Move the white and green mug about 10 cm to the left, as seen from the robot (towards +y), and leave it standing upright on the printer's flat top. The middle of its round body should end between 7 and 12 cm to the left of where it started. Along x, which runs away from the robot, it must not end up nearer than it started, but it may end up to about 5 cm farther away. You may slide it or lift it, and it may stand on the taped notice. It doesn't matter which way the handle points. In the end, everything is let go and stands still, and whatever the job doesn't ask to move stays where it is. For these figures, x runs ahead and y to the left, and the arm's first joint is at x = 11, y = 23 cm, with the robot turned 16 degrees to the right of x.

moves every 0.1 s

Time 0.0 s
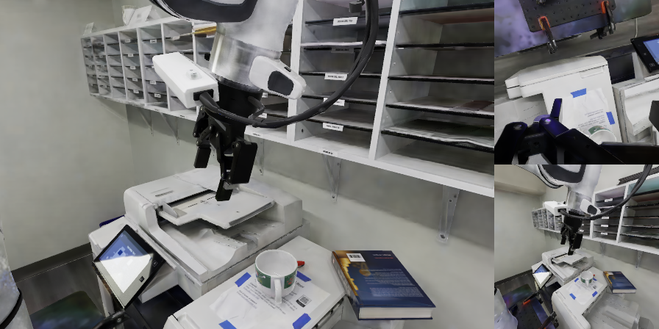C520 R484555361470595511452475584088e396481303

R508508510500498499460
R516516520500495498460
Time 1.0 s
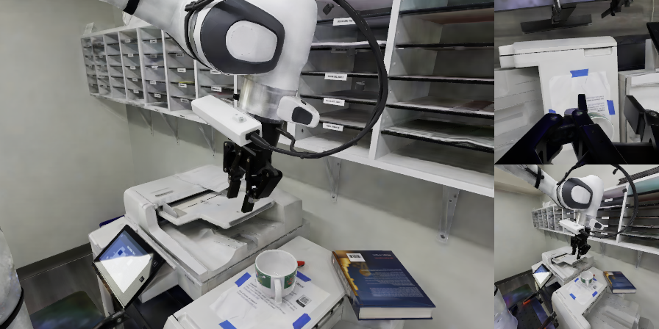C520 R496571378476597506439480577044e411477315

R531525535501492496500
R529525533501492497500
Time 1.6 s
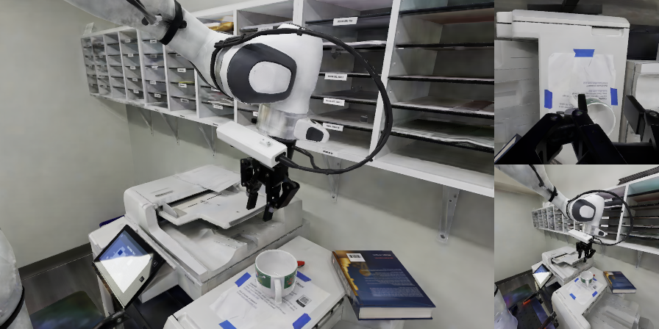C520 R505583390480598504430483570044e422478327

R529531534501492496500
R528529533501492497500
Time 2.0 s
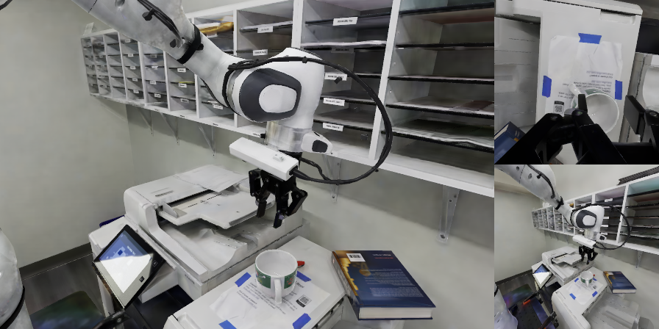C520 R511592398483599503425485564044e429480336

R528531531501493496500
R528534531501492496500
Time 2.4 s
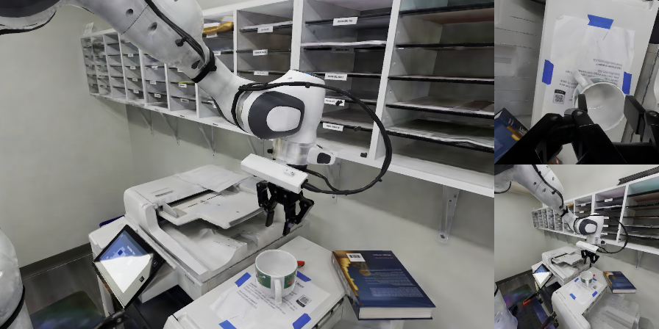C520 R517602405487599502420488559044e435483345

R526536530501492496500
R526538530502492496500
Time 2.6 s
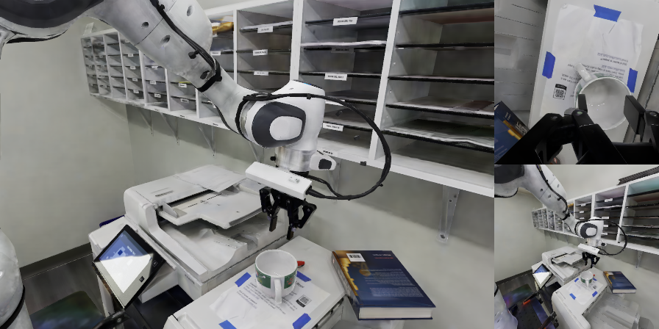C520 R519607408488599501418490556044e439486349

R525536529502493496500
R525538528502493496500
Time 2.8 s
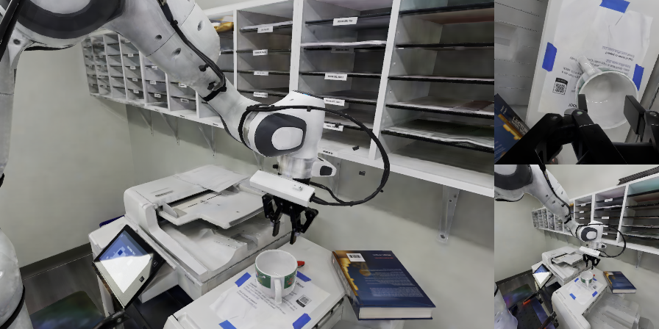C520 R521613412490599501416491553044e442488353

R524538527501493496500
R523536526502493496500
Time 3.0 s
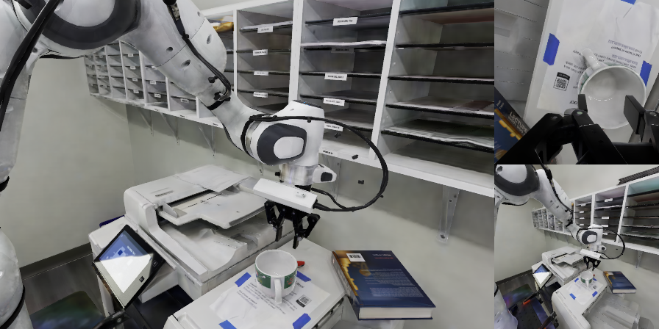C520 R524618414491600501414492550044e444491357

R519527521502494497500
R517523518502495497500
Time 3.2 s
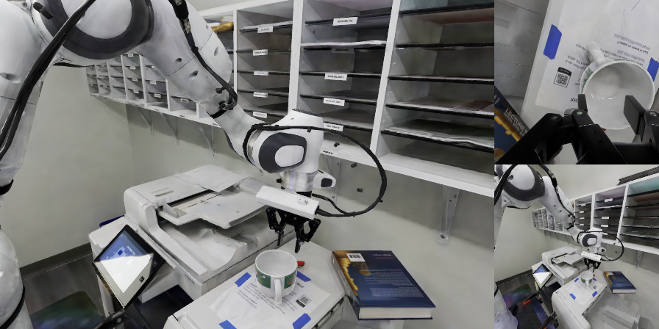C520 R525623417493600500412493548044e446494360

R516519516502496498500
R515517515502496498500
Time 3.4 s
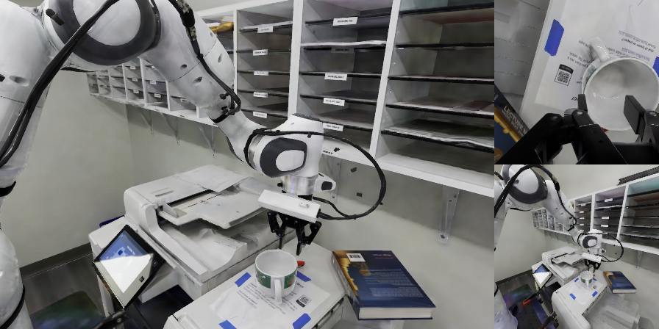C520 R526626418493600500412494546044e448496362

R514516514502496498500
R513514513502497498500
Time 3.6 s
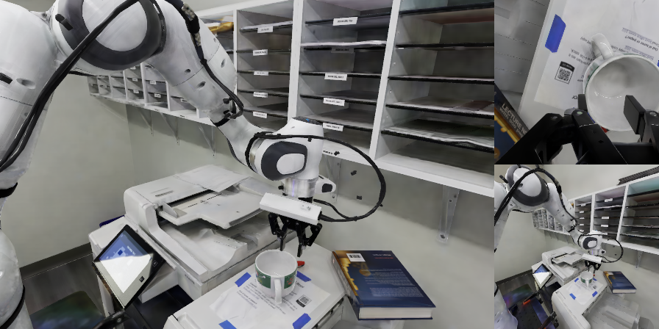C520 R527628419494600500411495545044e449497363

R512512512502497498500
R511511511502498498500
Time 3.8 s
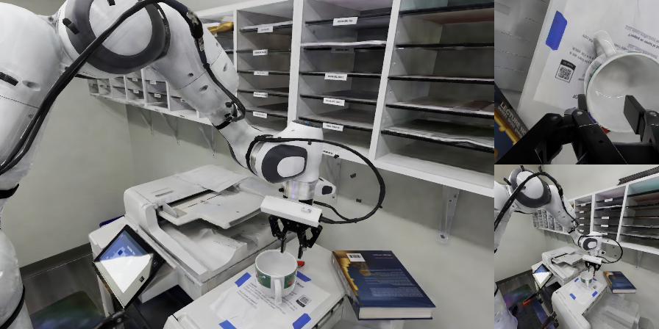C520 R528630420494600500410495544044e450498364

R511510510503498498500
R511510510503498498500
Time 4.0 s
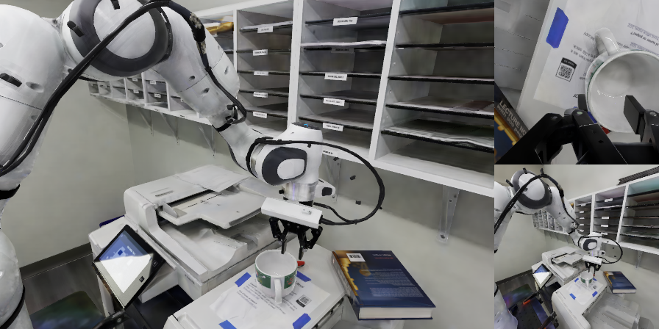C520 R528631420495600500410496543044e450499365

R510508509502498499500
R509505508
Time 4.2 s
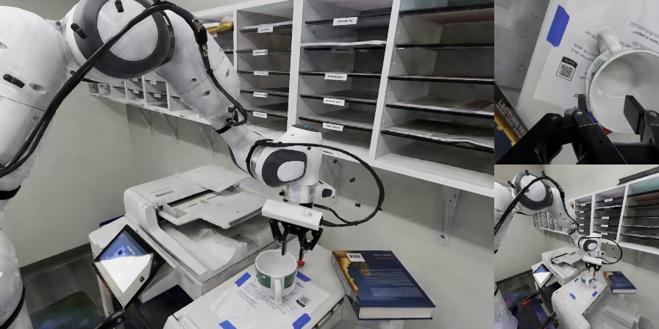C520 R528632421495600500410496543044e451500365

R509503508
R508501507
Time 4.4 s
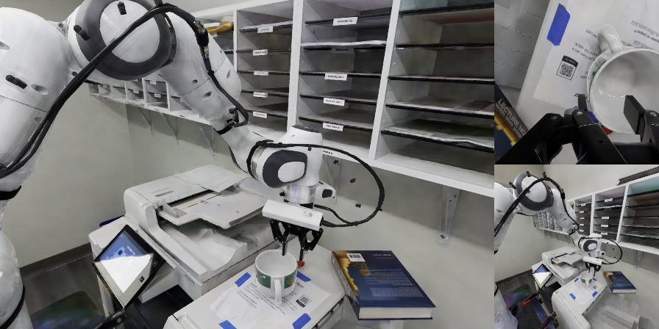C520 R529633421496600500410496542044e451500366

R507501506
R506501505
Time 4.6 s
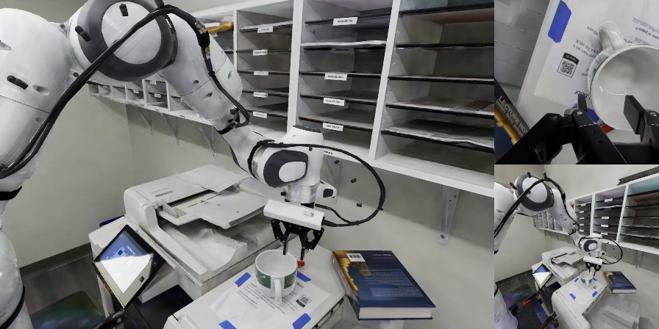C520 R530633422496600500409496542044e451501366

R504501503
R502501502
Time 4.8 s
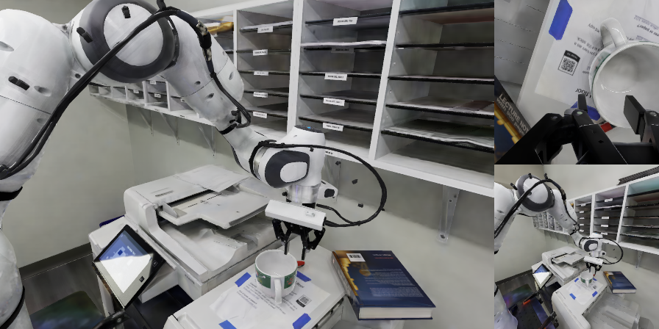C520 R530633422496600501409496542044e452501366

hold
hold
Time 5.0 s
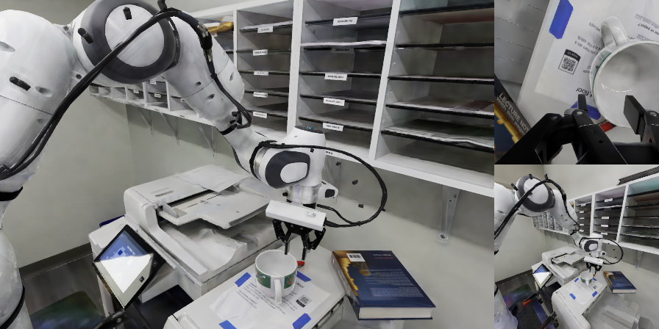C520 R531633423496600501409496542044e452501366

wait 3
R500507498
R500515496
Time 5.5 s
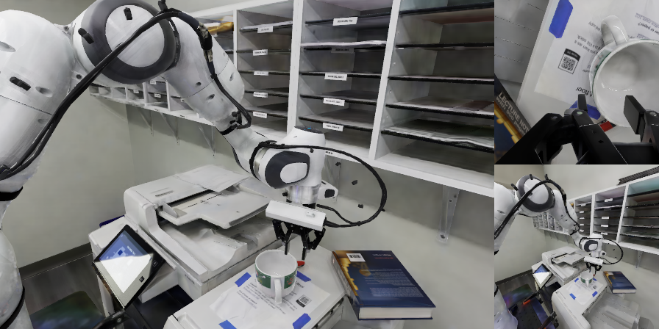C520 R531634423496600501409496542044e452502366

R500523496
R500529496
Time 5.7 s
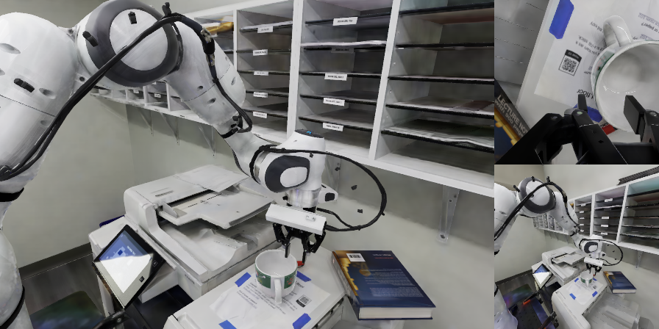C520 R531637422496600501409496542044e453503367

R499523497
R499520498
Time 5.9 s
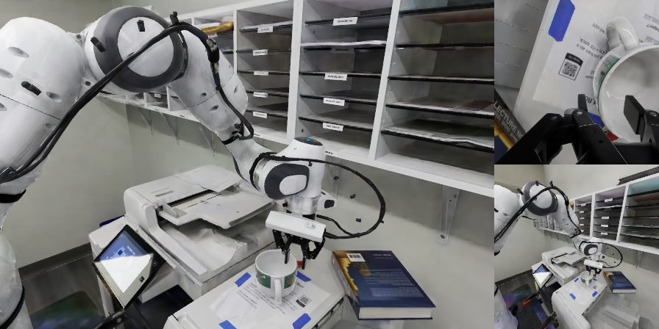C520 R531641422496600501409496542044e454505368

R500517499
R500515500
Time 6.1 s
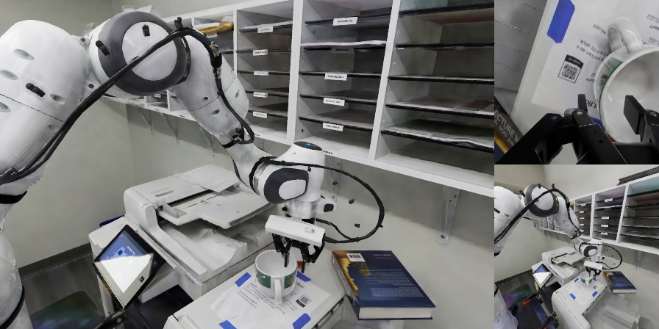C520 R531643422496600501409496542044e455506369

R501511500
R501510500
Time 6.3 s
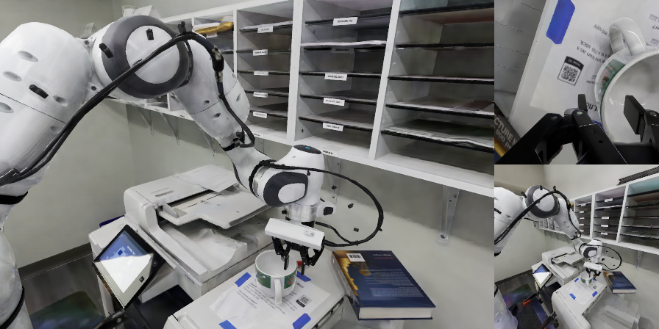C520 R530645421496600501409496542044e456507369

R501509501
R501509501
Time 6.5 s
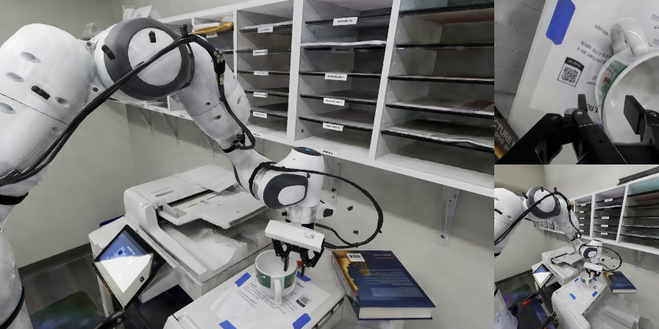C520 R530646421496600501409496542044e456507370

R501510501
R501510501
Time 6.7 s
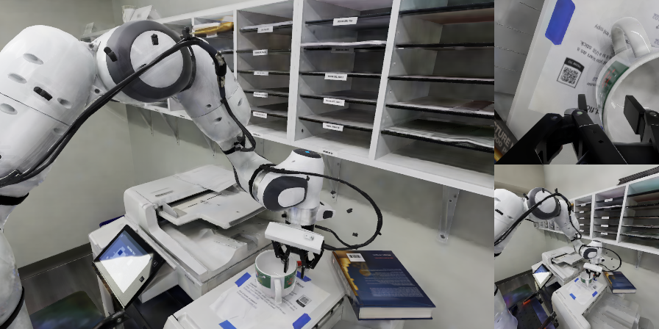C520 R530648421496600501409496542044e456508370

R501509501
R501506501
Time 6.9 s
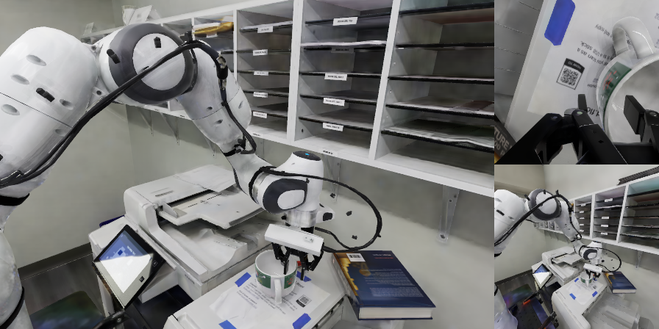C520 R530649421496600501409496542044e457509370

R502503501
R502501501501500500460
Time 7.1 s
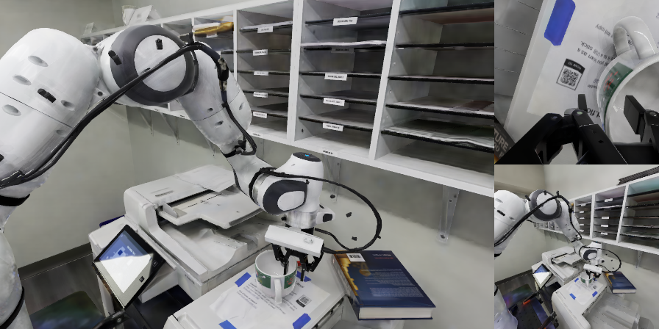C520 R530649422496600501409496542042e457509371

R501500501501500500460
R501500500500500500460
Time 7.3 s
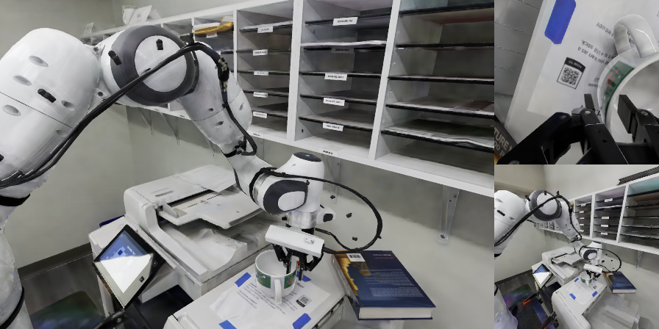C520 R531649422496600502409495542027e457509370

R500500500500500500469
R500500500500500500478
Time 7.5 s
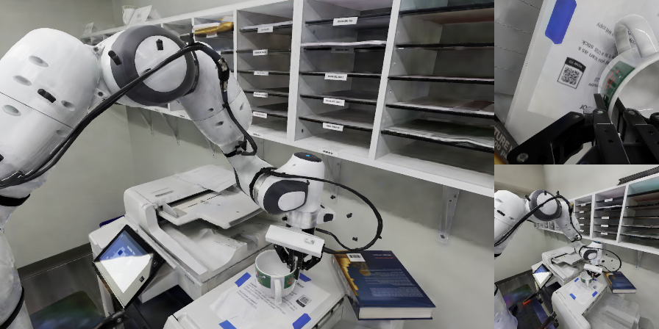C520 R531649422496600502409495542010e457509370

R499500500500500500488
R499501499500500500493
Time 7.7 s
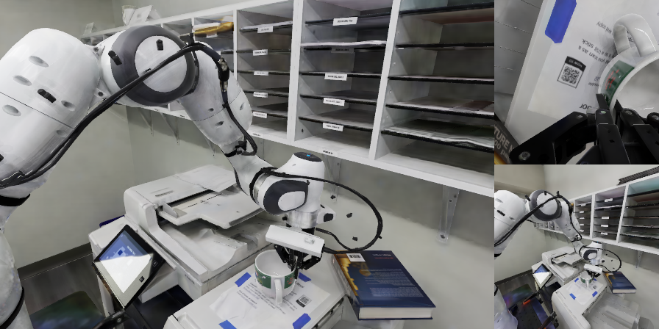C520 R531649422496600502409495542007e457509370

R499501499500500500493
R499501499500500500493
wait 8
R498493500
R498486500
R492483504
R485480508
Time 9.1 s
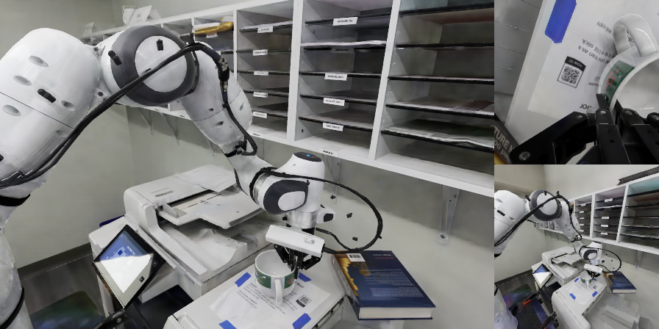C520 R531649422496600502409495542007e457509370

R477480514
R470479518
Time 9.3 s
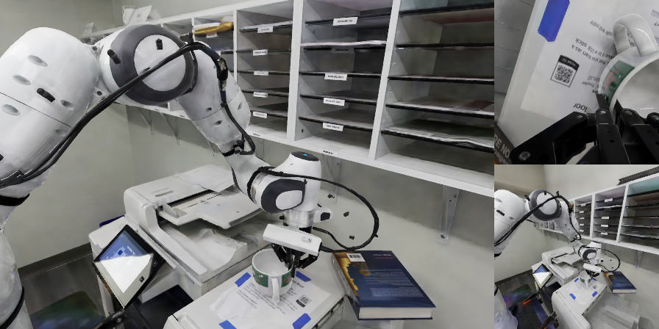C520 R528649424495600502409495541007e456509371

R468480520
R469481518
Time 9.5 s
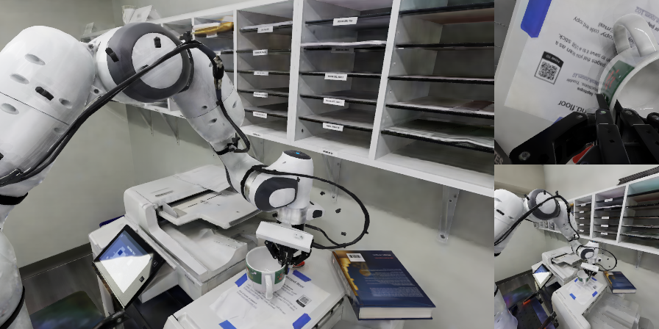C520 R523649427495600502408495540007e454508372

R477481513
R482483509
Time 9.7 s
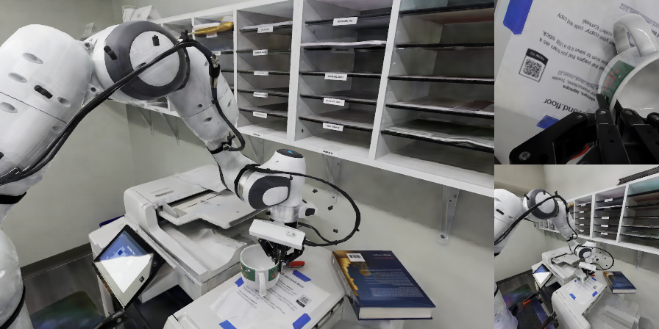C520 R520649429495600502408494540007e453507373

R486483507499503499493
R488484506499503499493
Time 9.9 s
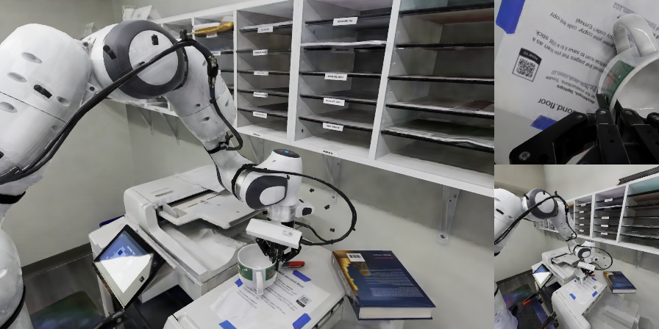C520 R518649430495600502408494540007e452507373

R489484505
R489485505
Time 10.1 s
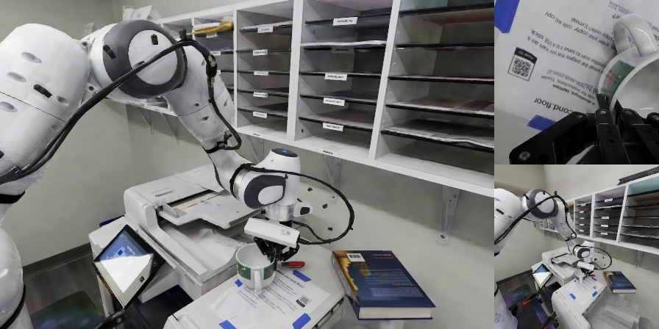C520 R517649431495600502409494540007e452507373

R489487505
R490488505
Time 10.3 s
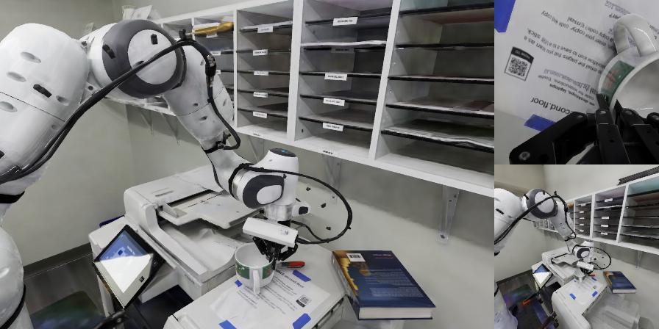C520 R516649431495600502409495540007e451507373

R490490504
R491492504
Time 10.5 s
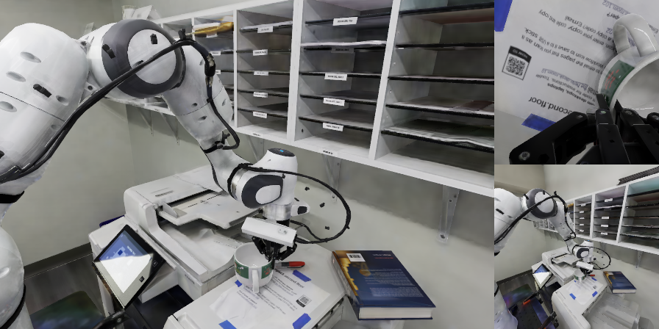C520 R516649432495600502409495540007e451507374

R492492503
R492492502
R493491502
R493492502
R493492502
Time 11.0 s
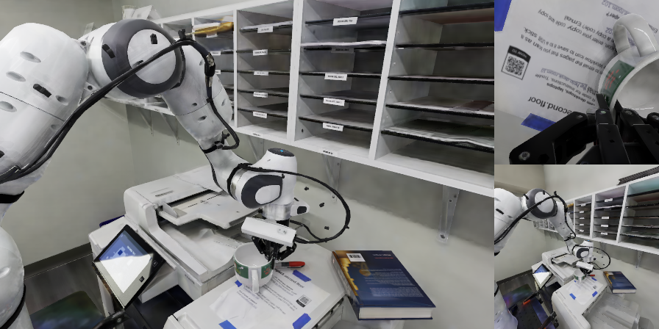C520 R515649432495600502409495540007e451507374

R493492502
R493492502
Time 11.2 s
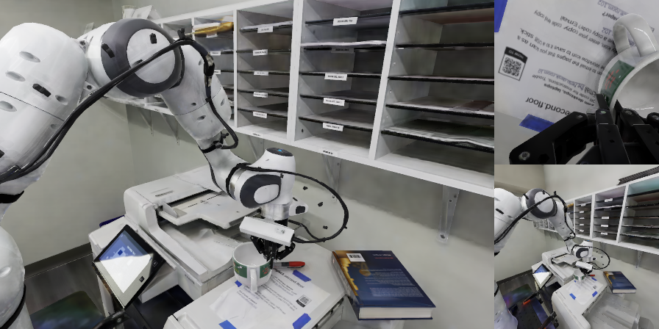C520 R514649432495600502409495541007e450506374

R496492500
R500492499
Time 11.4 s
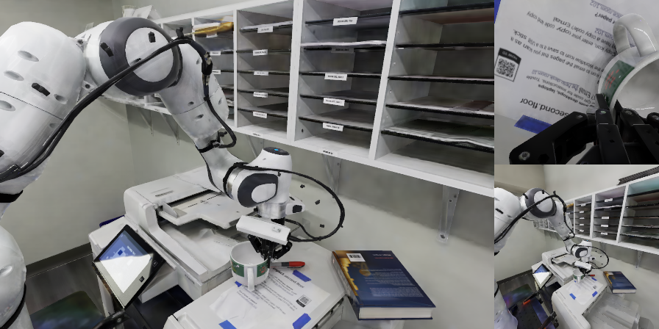C520 R512649433495600501409495542007e450506374

R504492497
R506493497
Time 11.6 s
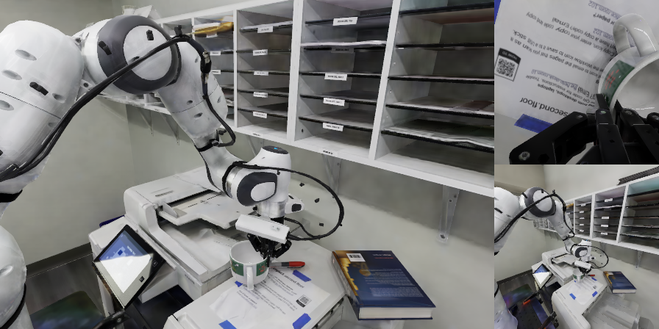C520 R512648433496600501409495542007e449505374

R505495497
R504498497
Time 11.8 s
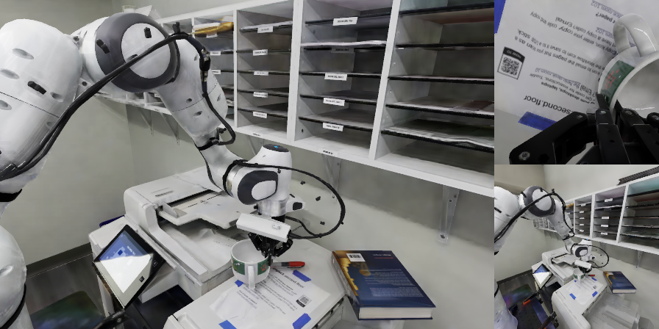C520 R513647433496600502409496542007e449505373

R502500498
hold
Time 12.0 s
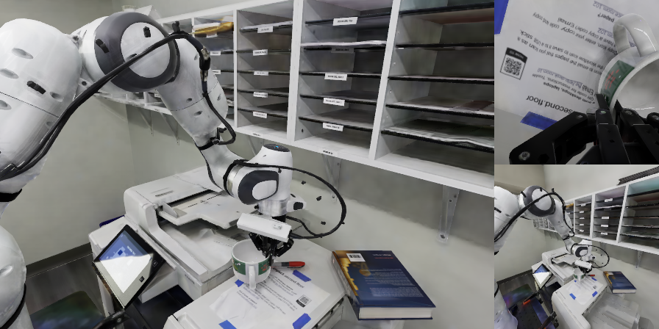C520 R514647432496600502410496542007e449505373

hold
hold
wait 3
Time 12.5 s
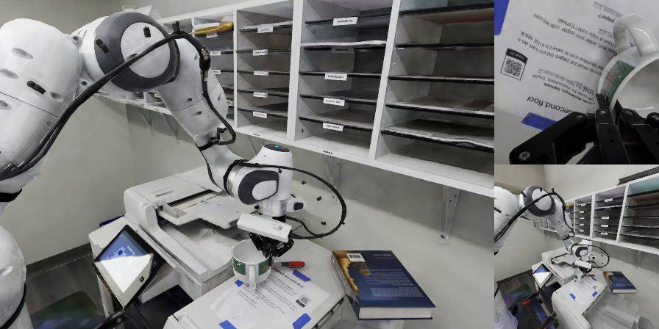C520 R514647432496600501410496543007e449505373

hold
hold
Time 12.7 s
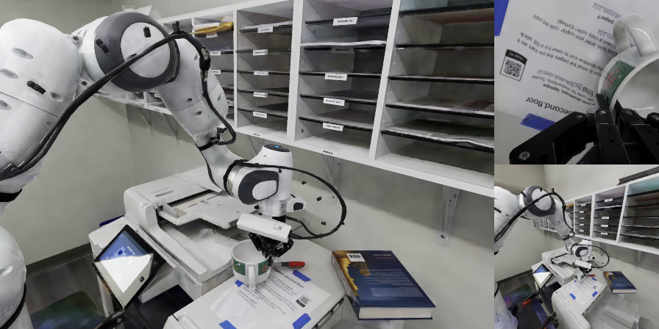C520 R513647432496600501410496543007e449505373

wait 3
R501503502
R501505502
R501507502
R501509502
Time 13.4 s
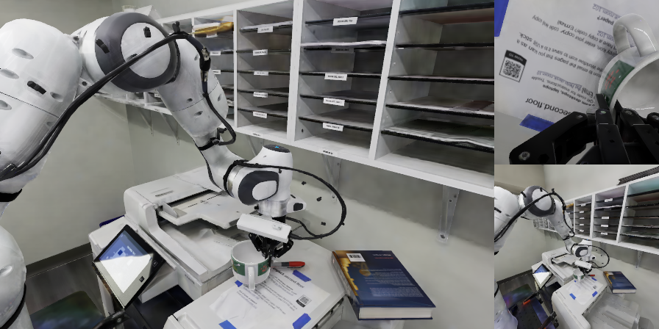C520 R513647432496600501409496542007e449505373

R501508502
R502506503
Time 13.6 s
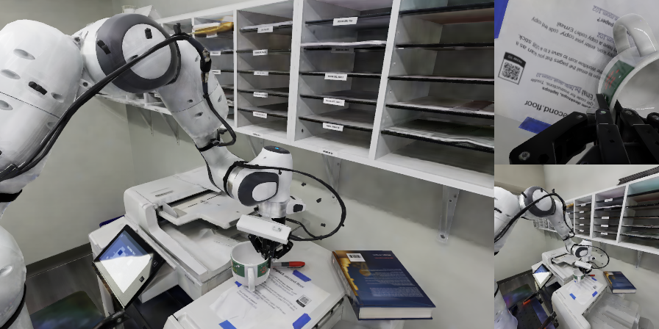C520 R513648431495600500409496542007e449505373

R502505504
R503504504
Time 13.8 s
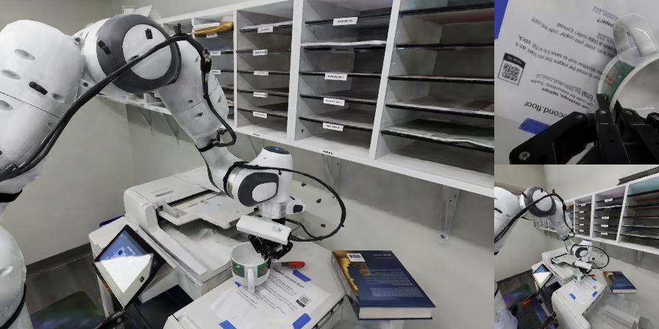C520 R513648431495600500409496542007e449505373

R503503504
R502503504
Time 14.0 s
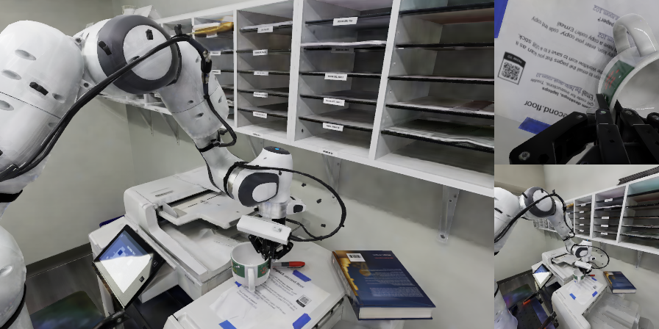C520 R513649432495600500409496542007e450506373

R502503503
R501502503
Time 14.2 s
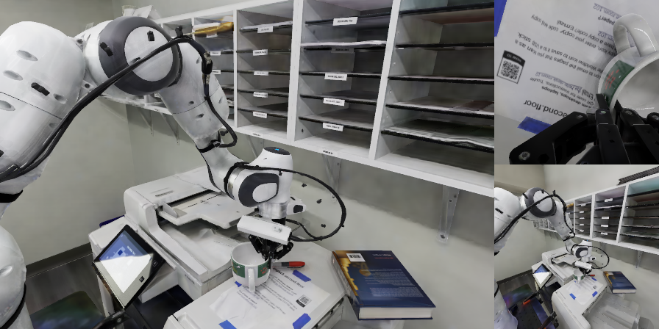C520 R513649432495600500409496542007e450506374

R501501502
hold
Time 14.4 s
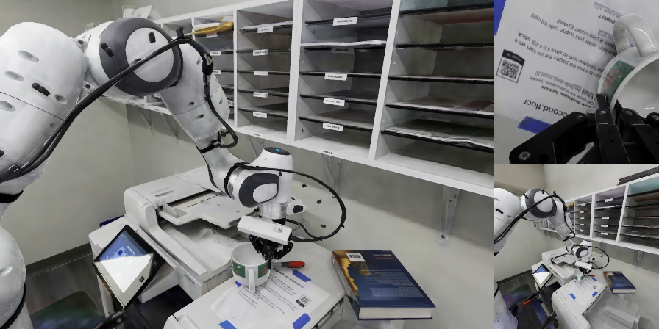C520 R513649432495600501409496542007e450506374

hold
hold
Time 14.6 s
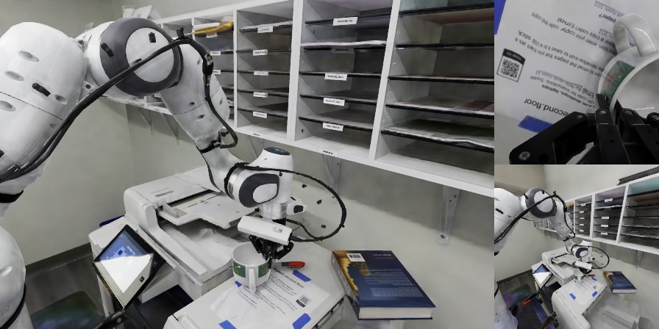C520 R514649432496600501409496542007e450506374

hold
R499500500501500500523
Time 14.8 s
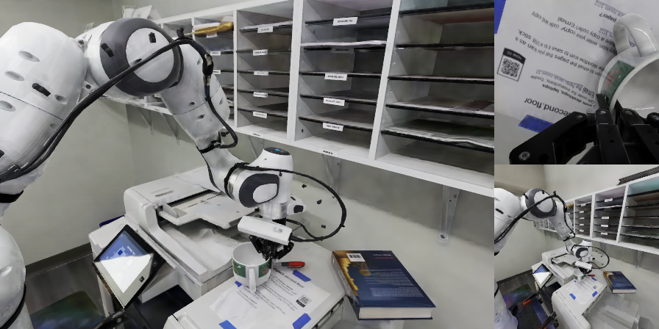C520 R514649433496600501409496542008e450506374

R499500500501500500523
R499500499501500500522
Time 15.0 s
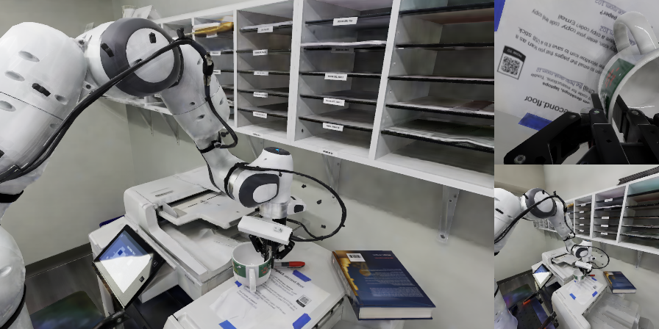C520 R514649433496600502409496542022e450506374

R498501498500500500513
R497501497
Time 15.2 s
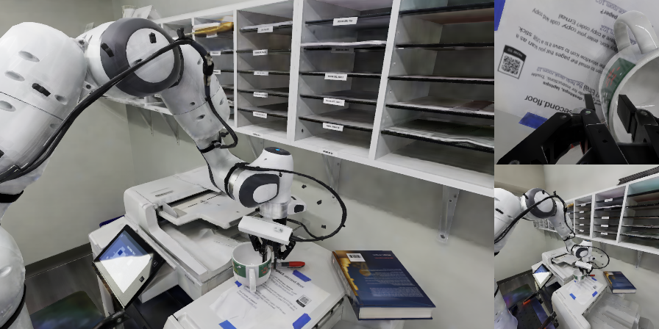C520 R514649433496600502409496542031e450506374

R497501497
R497501497
R497501497
